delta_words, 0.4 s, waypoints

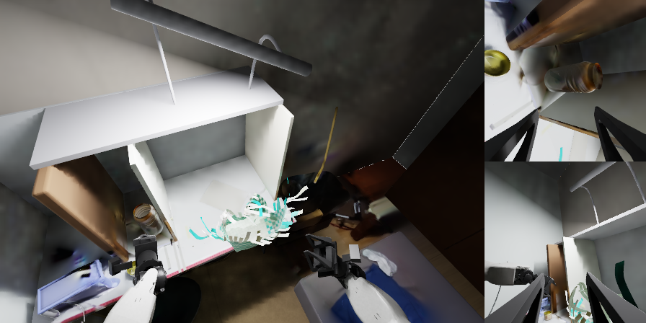R 197 644 247, -74 -62 26, 25 11 96, 49. L -348 770 293, -49 56 67, 1 -77 64, 67. Base. Camera 958, 0 74 67, 100 0 0

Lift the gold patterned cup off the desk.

R tipaway 0 open 1 L left 18 down 37 near 21 tipnear 9 cw 4 tipleft 13 open 1
